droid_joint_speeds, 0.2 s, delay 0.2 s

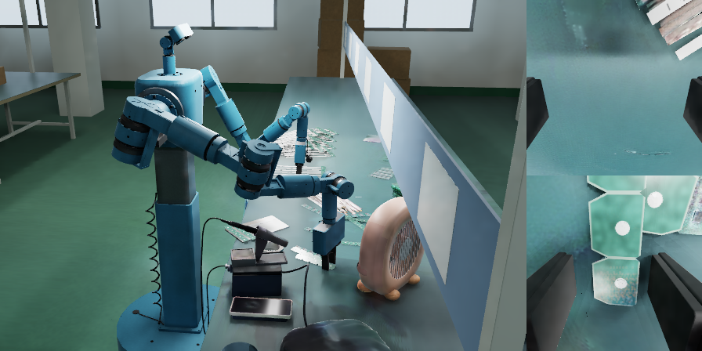R joints -21 72 12 -51 72 79 -119, 580 -285 18, 4 5 -100, 48 88 6, 38. L joints -117 -88 107 -107 -13 134 -24, 453 413 78, -4 1 -100, 0 -100 -1, 72. Camera 522 -1774 862, -10 93 -34, 99 11 0

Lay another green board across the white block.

[-0.03, 0.00, 0.01, 0.00, -0.03, -0.04, 0.00, 0.47, 0.00, 0.00, 0.00, 0.00, 0.00, 0.00, 0.00, 0.00]
